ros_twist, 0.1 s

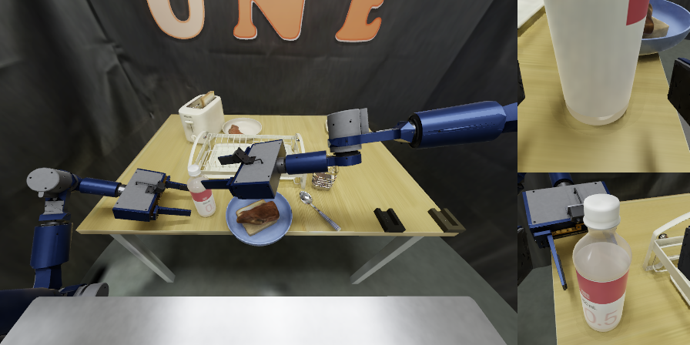R 451 106 196, 25 91 -35, 96 -27 -1, 86. L 462 215 62, 8 -94 -34, -100 -9 0, 86. Base. Head 0 44. Camera 118 -1 512, 72 -1 -69, 0 -100 1

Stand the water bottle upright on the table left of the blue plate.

right_twist: {linear: {x: 0.000, y: 0.000, z: 0.000}, angular: {x: 0.00, y: 0.00, z: 0.00}}
right_gripper: {position: 0.086}
left_twist: {linear: {x: 0.000, y: 0.017, z: 0.006}, angular: {x: 0.00, y: 0.00, z: 0.00}}
left_gripper: {position: 0.085}
cmd_vel: {linear: {x: 0.000, y: 0.000}, angular: {z: 0.00}}
head: {pan: 0.00, tilt: 0.00}
